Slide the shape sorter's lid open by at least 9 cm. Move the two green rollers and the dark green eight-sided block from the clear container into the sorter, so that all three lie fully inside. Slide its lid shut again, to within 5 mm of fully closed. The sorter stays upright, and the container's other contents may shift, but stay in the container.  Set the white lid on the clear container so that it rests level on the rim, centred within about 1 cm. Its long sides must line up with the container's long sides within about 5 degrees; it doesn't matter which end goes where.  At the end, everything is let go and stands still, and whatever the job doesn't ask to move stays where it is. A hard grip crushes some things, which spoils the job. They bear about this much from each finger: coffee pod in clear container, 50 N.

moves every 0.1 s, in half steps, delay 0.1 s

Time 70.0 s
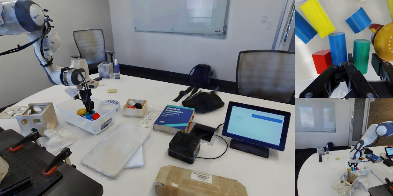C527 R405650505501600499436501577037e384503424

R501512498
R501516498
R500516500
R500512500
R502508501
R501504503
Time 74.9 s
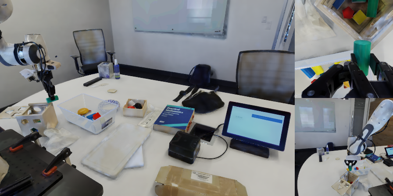C527 R358614485499600499431500572028e365466403

R450474443
R457474447
R458476449499502497490
R460476450
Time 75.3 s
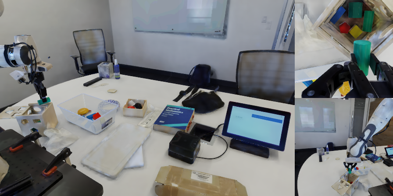C527 R351613480499600499431500572028e362464401

R465476454
R475476460
R482476464
R485476466
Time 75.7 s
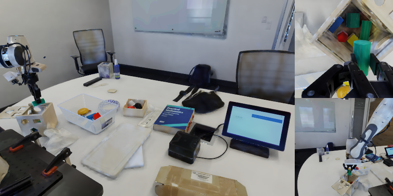C527 R346613478500600499430501572028e360464399

R485476466
R485478466
R484478465
R485478466
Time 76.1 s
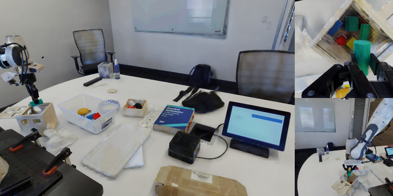C527 R343614476500600499430501572028e359464399

R491476469
R496476472
R502476473
R504476474
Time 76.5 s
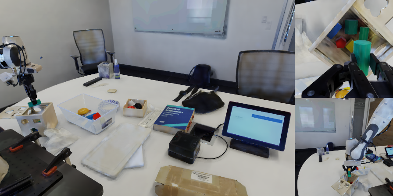C527 R342614476500600499430501572028e358463398

R504476474
R502478478
R501482482
R503490490
